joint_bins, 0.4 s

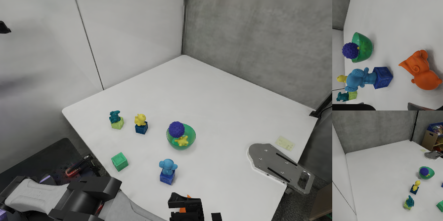R joints -60 156 122 -63 -57 -26, 330 -313 111, 69 47 -55, -27 -54 -80, 74. Camera 168 -418 741, 52 50 -69, 70 -71 1

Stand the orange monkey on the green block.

121 140 141 123 113 66 255
